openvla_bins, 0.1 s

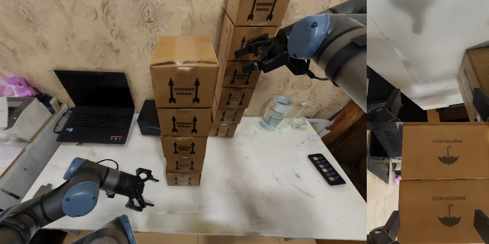R 153 -169 451, -90 29 32, -1 72 -69, 88. L -112 288 643, 75 46 47, 11 -79 60, 87. Camera 745, 0 -69 -72

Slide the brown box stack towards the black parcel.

128 128 128 128 128 128 255 132 130 127 136 126 137 254
